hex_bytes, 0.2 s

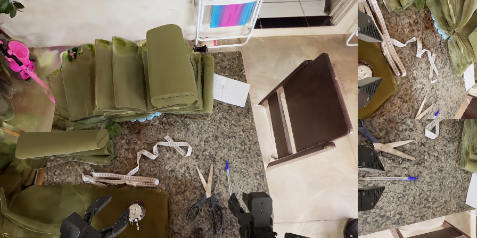R 200 758 22, -2 85 53, 100 -1 5, 28. L -190 735 0, 37 73 58, 85 -1 -53, 64. Camera 868, 0 93 37, 100 0 0

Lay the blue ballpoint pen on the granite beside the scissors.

done
